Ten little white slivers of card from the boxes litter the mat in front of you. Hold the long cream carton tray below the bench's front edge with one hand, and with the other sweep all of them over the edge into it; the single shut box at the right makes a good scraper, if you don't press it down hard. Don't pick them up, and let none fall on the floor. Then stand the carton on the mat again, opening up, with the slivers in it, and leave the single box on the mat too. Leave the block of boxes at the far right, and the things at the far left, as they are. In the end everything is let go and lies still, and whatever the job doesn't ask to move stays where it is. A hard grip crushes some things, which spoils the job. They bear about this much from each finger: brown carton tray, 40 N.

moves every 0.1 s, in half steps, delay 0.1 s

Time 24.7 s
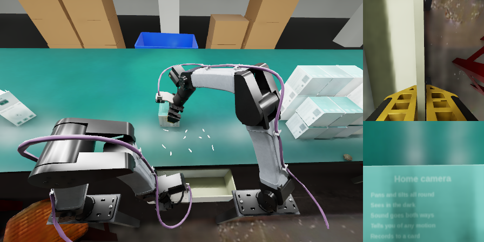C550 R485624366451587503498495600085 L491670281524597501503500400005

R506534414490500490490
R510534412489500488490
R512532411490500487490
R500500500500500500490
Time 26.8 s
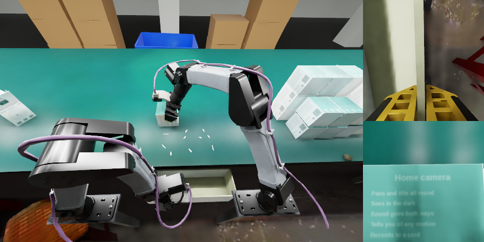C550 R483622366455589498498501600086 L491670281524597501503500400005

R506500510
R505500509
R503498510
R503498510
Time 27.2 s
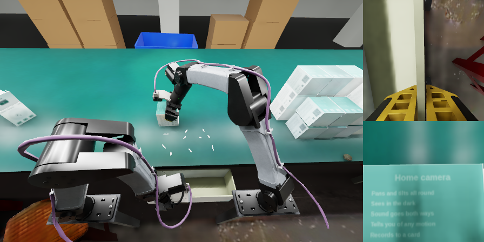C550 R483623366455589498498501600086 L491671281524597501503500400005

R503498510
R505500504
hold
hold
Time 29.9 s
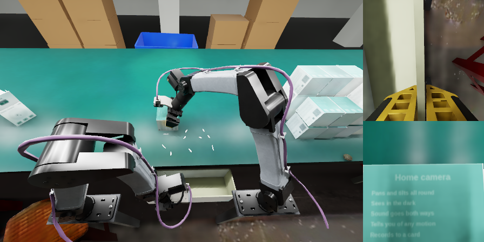C550 R483625359449586501495496600086 L491671281523597501503500400005

R511524418491504489490
R514524419494504490490
R515522420494504490490
R515522420494504490490
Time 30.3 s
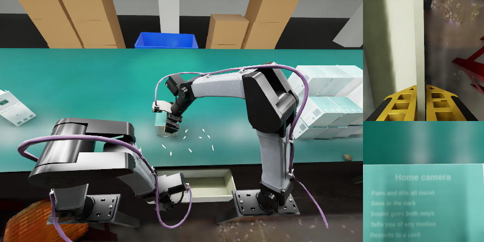C550 R483625351449586501495497600085 L491671281523597501503500400005

R516522422494504490490
R516522422494504490490
R517520424494504490490
R517520424494504490490
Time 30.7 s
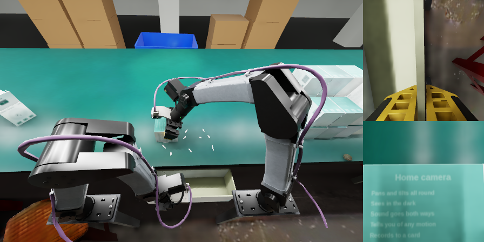C550 R483625343449586500495497600085 L491671281523597501503500400005

R518520423494504490490
R519520425494506490490
R519518425497506490490
R520518426497506490490
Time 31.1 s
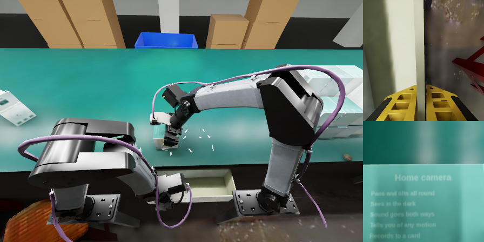C550 R483625334450586499495498600085 L491671281523597501503500400005

R519518427497506490490
R518518430497506490490
R520518434498506492490
R522516433498506492490
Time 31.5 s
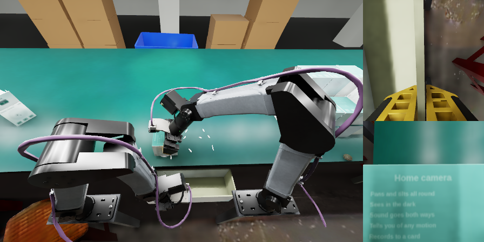C550 R483626326450587498495499600085 L491671281523597501503500400005

R522516433498506492490
R520516434498506492490
R520516438501506493490
R519516441501506493490
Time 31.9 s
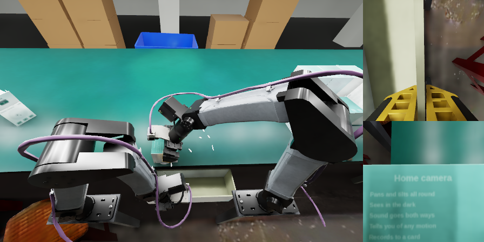C550 R484626318451587498494499600085 L491671281523597501503500400005

R519486457499506494490
R519458473499506494490
R530450513499508494490
R536442547501508497490
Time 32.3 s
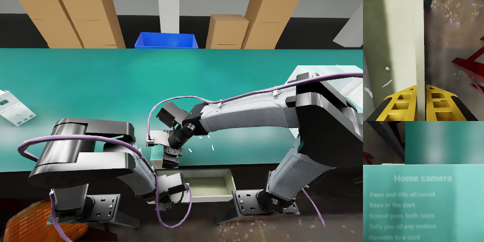C550 R485625312454588496494501600085 L491671281523597501503500400005

R529442564505506504490
R529452580507502508490
R527462577507498508490
R524472576506494506490
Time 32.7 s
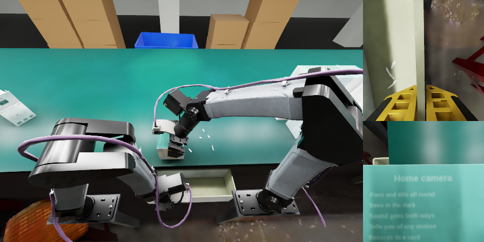C550 R491620323455590498499502600085 L491671281523597501503500400005

R523484577503494505490
R524494576501492502490
R527496572501492502490
R527494572501492502490
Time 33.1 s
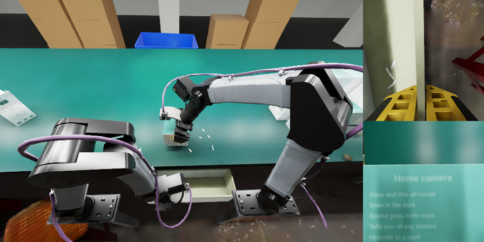C550 R495619337455589500500501600085 L491671281523597501503500400005

R525492573502492503490
R525492573500492504490
R527496572499492503490
R524498562499492503490
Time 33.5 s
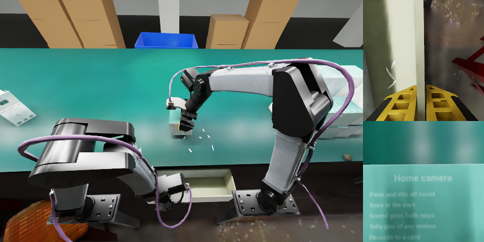C550 R500619351454589500499500600085 L491671281523597501503500400005

R520500551499494503490
R515500535497494502490
R508498518497494502490
R505500513497494502490
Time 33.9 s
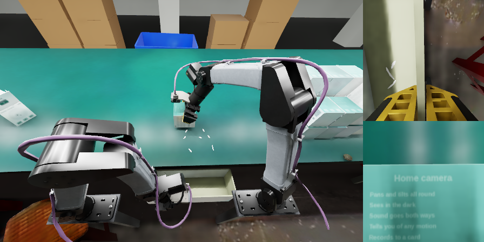C550 R504619362454589501499499600085 L491671281523597501503500400005

R506504510
R504504511
R505506513
R504504511
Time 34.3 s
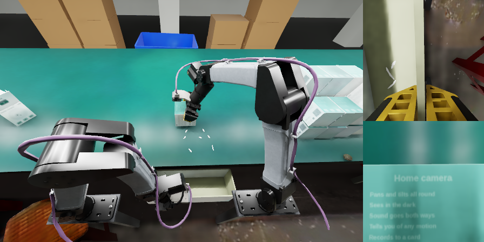C550 R505621365454589499497499600085 L491671281523597501503500400005

R503502510
R503502510
R503500510
R500498504
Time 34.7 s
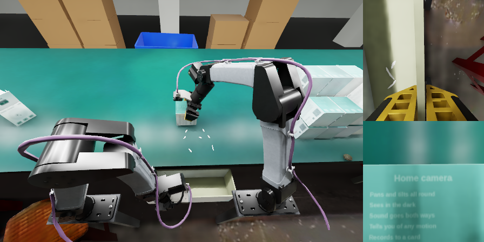C550 R506622367454589499497499600085 L491671281523597501503500400005

hold
R498496497
R497496495
R497494495
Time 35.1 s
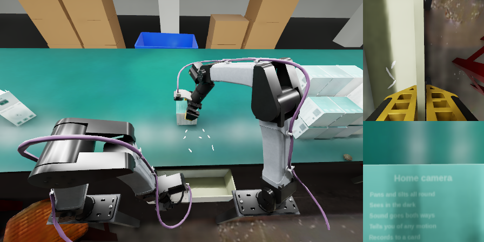C550 R506622368454589499496499600085 L491671281523597501503500400005

R498496497
R499496498
hold
hold
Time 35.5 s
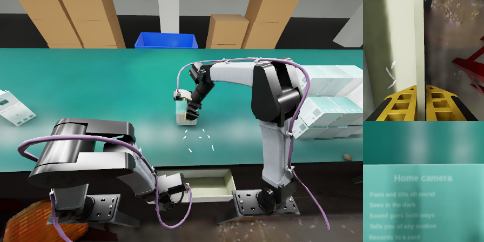C550 R506622368453588498496500600085 L491671281523597501503500400005

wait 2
R502508499
R504518500
R504522500
R503528498
R502532496
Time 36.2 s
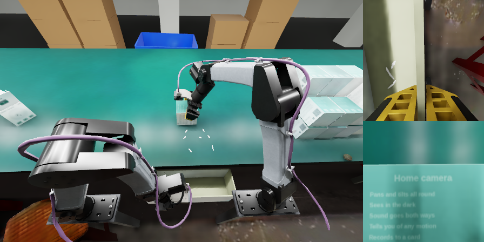C550 R506622368453588498496500600085 L491671281523597501503500400005

R500534496
R499532498
R499530498
R498528497
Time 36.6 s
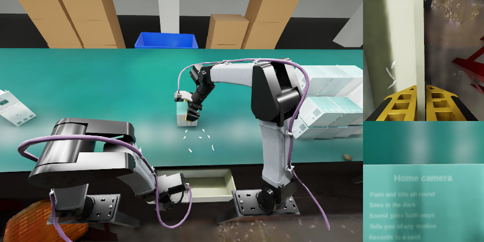C550 R507624367454589497496502600085 L491671281523597501503500400005

R498528497
R497526490
R498524488
R498522471
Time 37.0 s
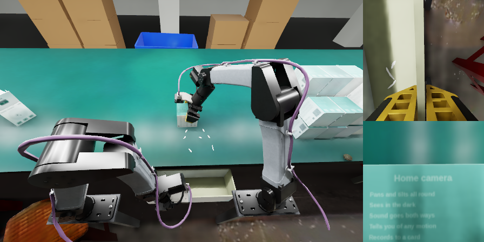C550 R507626367453588497496502600085 L491671281523597501504500400005

R502522455
R505520444
R506520433497502495490
R505520424494502494490
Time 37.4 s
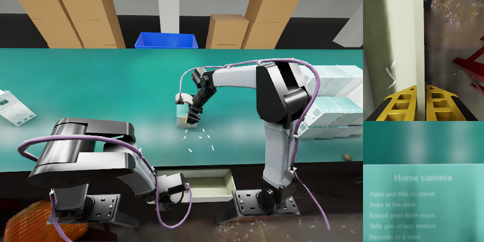C550 R507626365450587501496497600085 L491671281523597501504500400005

R507520423493504492490
R505520424495504491490
R506520425495504491490
R508520429497504490490
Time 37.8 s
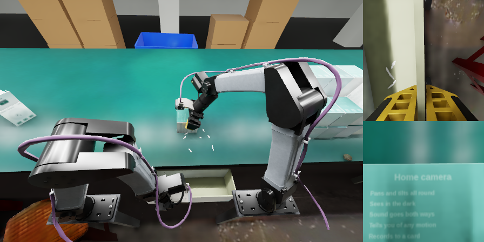C550 R507626356449586499495498600085 L491671281523597501504500400005

R509518431497504490490
R512518431497504490490
R512518431497504490490
R512518431499506489490
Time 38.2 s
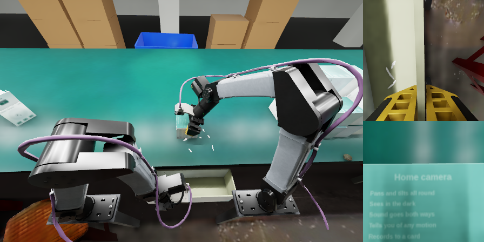C550 R506626348449586498495499600085 L491671281523597501504500400005

R513516433499506489490
R514516435499506489490
R513516438500506491490
R515516437500506491490
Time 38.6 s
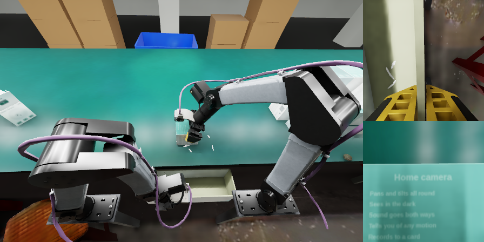C550 R506626340449586498494500600085 L491671281523597501504500400005

R514516435500506491490
R515516437500506491490
R515516437500506491490
R516514438500506491490
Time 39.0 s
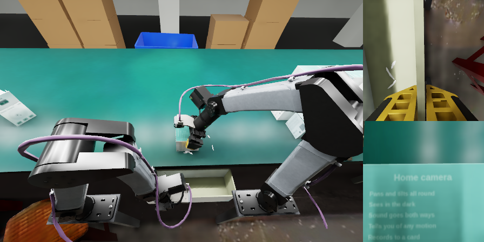C550 R507626332450586497494500600085 L491671281523597501504500400005

R516514438500506491490
R517514437500508491490
R518514439501508493490
R517514440501508493490
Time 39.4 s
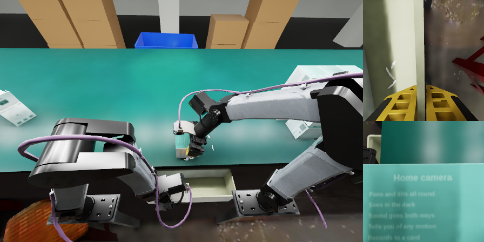C550 R507626324450587496493500600085 L491671281523597501504500400005

R516514443501508493490
R516514447501508493490
R515514450502508495490
R515486466502510495490
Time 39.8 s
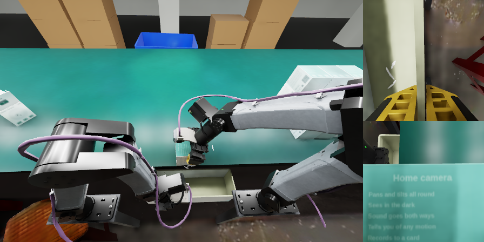C550 R507626316451587496493501600085 L491671281523597501504500400005

R517458481502510495490
R525450520504510495490
R528446558506508499490
R527454577509506500490
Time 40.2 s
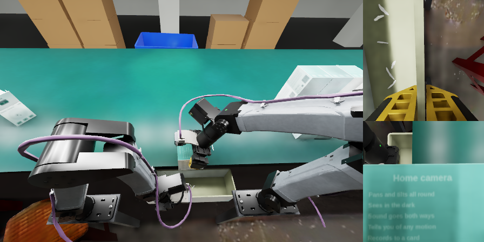C550 R509622313453588494495504600085 L491671281523597501504500400005

R532474581507502501490
R530494570
R532506569501494497490
R532504574502492499490
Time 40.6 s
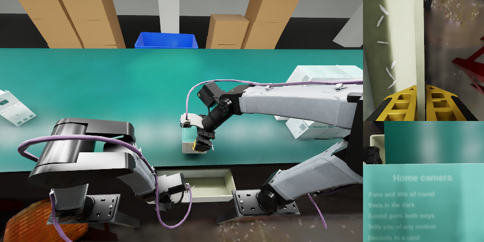C550 R514618327453588499500501600085 L491671281523597501504500400005

R529498576504492500490
R527496577503492501490
R529498576503492501490
R530500573500492500490
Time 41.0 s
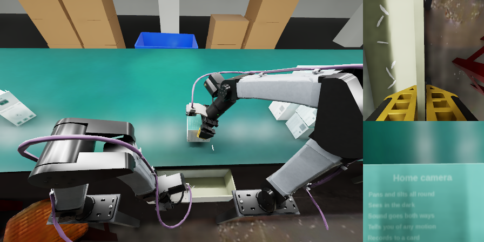C550 R519618342453588500500500600085 L491671281523597501504500400005

R530502570500492500490
R529504568500492500490
R527508560500492500490
R525508548497494499490
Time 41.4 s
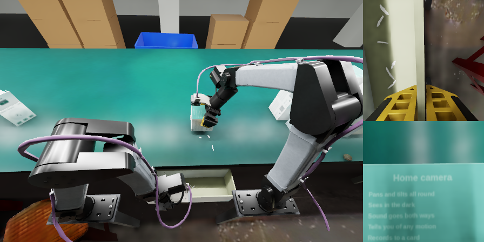C550 R525618357453588501499499600085 L491671281523597501504500400005

R520508535497494499490
R512506516496494500490
R508510509496496500490
R507514508495496498490
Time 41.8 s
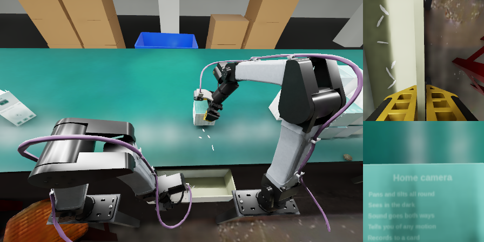C550 R528619364453588501498498600085 L491671281523597501504500400005

R506514510
R508514509
R507512508
R507512505
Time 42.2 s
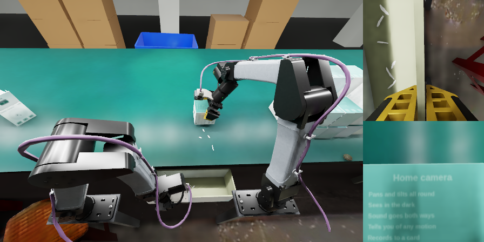C550 R529620367453588500497498600085 L491671281523597501504500400005

R507512508
R506512506
R504510500
R502506496
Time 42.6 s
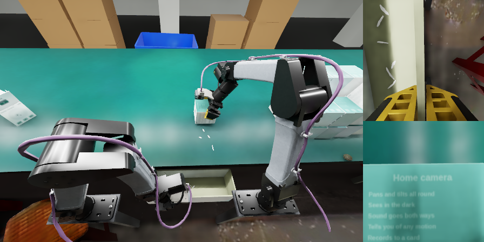C550 R530621369453588500497498600085 L491671281523597501504500400005

R501504493
R501504493
R501504493
R501506493
R501504493
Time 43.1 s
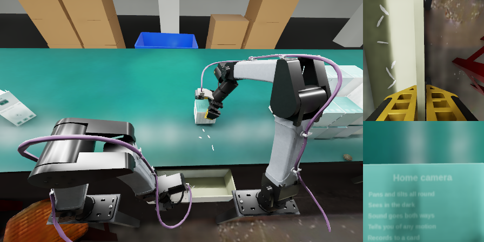C550 R530622369453588499496499600085 L491671281523597501504500400005

R500504496
hold
hold
hold
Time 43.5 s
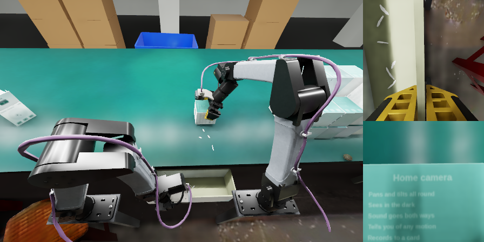C550 R530622369453588498496500600085 L491671281523597501504500400005

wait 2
R499508498
R499516498
R500520500
R500524500
R500524500
R500524500
R500524500
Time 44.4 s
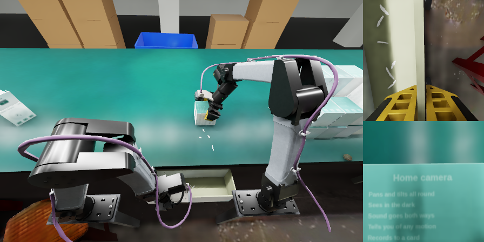C550 R530624368453588497496502600085 L491671281523597501504500400005

R499524498
R499524498
R499522498
R499520494
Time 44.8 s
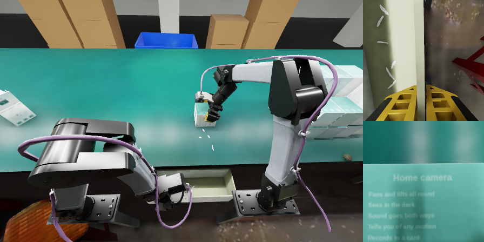C550 R530625368454589496496503600085 L491671281523597501504500400005

R499518489
R501518474
R502516460
R507516448
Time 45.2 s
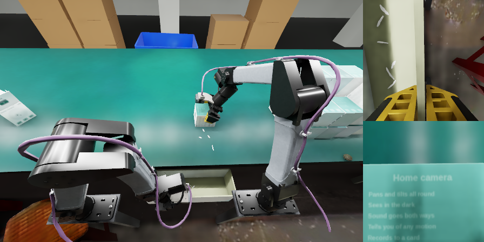C550 R530626367451587498496500600085 L491671281523597501504500400005

R507516434499502494490
R506516430496502493490
R505516428495502491490
R505516431497502490490
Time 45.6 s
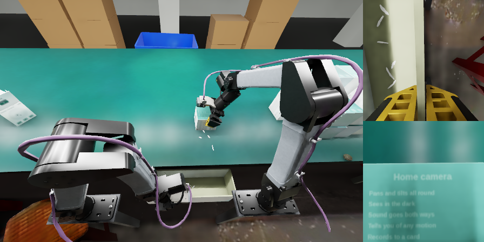C550 R530626361449586500496498600085 L491671281523597501504500400005

R507514432497502490490
R508514433497502490490
R509514435499504489490
R510514437499504489490
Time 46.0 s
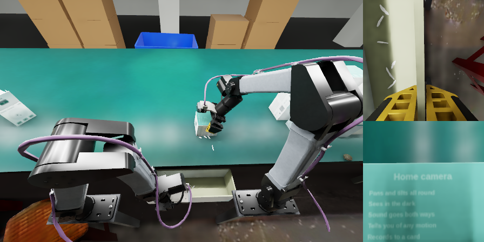C550 R530626352449586498495499600085 L491671281523597501504500400005

R510512437500504488490
R508512438501504490490
R509512440501504490490
R509512440501504490490
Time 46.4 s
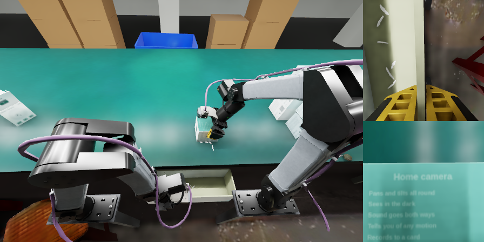C550 R530626344449586498495500600085 L491671281523597501504500400005

R510512441501504490490
R510512441501504490490
R513512442501504490490
R513512442502506492490
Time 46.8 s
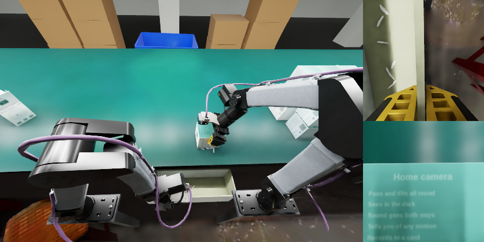C550 R530626336450586497494500600085 L491671281523597501504500400005

R511510443502506492490
R510512441501506493490
R510510444501506493490
R512510445501506493490
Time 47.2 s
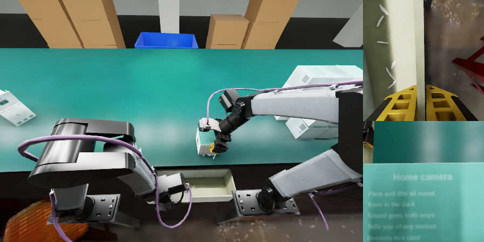C550 R531626328450586497494500600085 L491671281523597501504500400005

R512510445502506492490
R512510445502506492490
R512510445502506492490
R514510451502508492490
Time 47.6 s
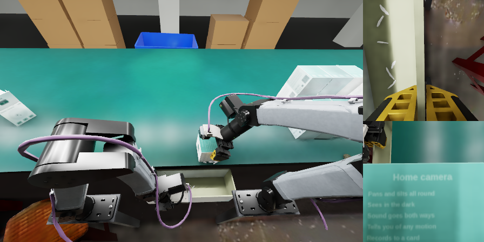C550 R531626320450587497493500600085 L491671281523597501504500400005

R513510454502508492490
R514482472503508494490
R514454485502508495490
R535448517503508494490
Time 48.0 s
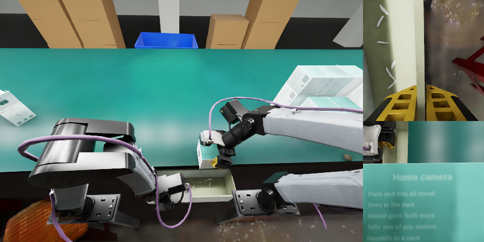C550 R531625313451587496493501600085 L491671281523597501504500400005

R549450546506506494490
R558464554507504496490
R562482552
R562496545501492497490
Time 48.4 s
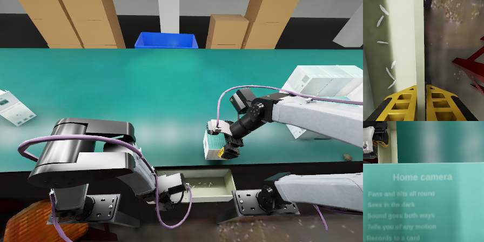C550 R538618321452588500500500600085 L491671281523597501504500400005

R562498548502492499490
R562496552504490500490
R559494552505488502490
R559496552503488501490
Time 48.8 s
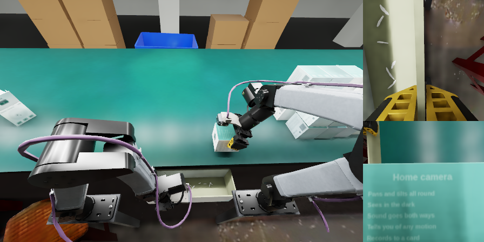C550 R549618330453588500501501600085 L491671281523597501504500400005

R557500548503490501490
R553502541501490502490
R545502532500492500490
R536500523498492501490
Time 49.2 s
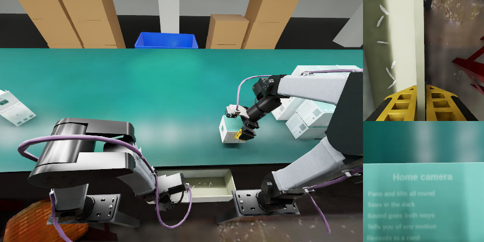C550 R559619341453588501500499600085 L491671281523597501504500400005

R521498509498492501490
R515504503497494499490
R512508498496496500490
R513510499
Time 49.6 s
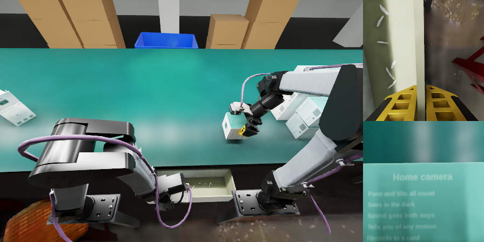C550 R563619345453588501497498600085 L491671281523597501504500400005

R515508503
R514506501
R513504502
R512506500
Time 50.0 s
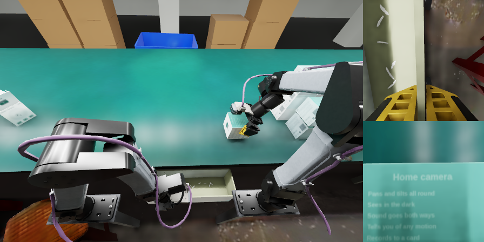C550 R566621347453588500497498600085 L491671281523597501504500400005

R511506499
R508504493
R505502493
R502500492
